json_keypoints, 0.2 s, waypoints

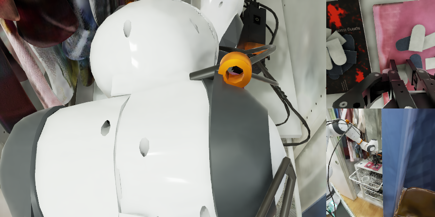R 634 139 18, 1 2 -100, -98 -18 -1, 20. Camera 149 61 869, 41 15 -90, 31 -95 -2
{"arm": {"points": [633.5, 137.0, 137.7, 654.0, 142.8, 17.9, 614.5, 135.5, 17.5]}}

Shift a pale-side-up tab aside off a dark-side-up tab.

{"arm": {"points": [632.9, 138.1, 139.5, 644.6, 140.0, 19.5, 621.1, 136.0, 19.5]}}
